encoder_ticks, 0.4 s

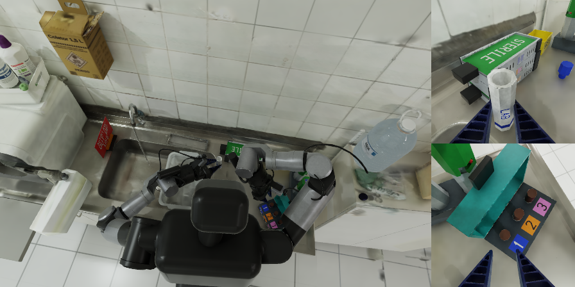R joints -113 -63 98 -122 -111 96 108, 223 -248 107, -28 -50 -82, -87 49 0, 31. L joints -19 44 -31 -120 58 27 107, 396 -16 77, 51 -82 -26, -85 -52 0, 28. Camera -109 -14 1239, 47 1 -88, 5 -100 1
760,1333,3165,657,782,3136,3281,31,1836,2548,1695,677,2713,2356,3270,28

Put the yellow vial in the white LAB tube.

772,1331,3175,652,792,3124,3292,30,1836,2548,1695,677,2713,2356,3270,14
